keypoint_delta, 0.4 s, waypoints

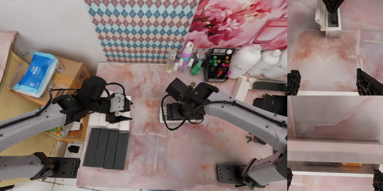R 156 664 164, -2 100 2, 100 2 2, 94. L -67 606 169, 80 60 -1, 0 -1 -100, 65. Camera 728, -1 93 37, 100 1 0

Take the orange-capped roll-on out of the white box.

R498523500499501497508497496 L500500500500500495500500504
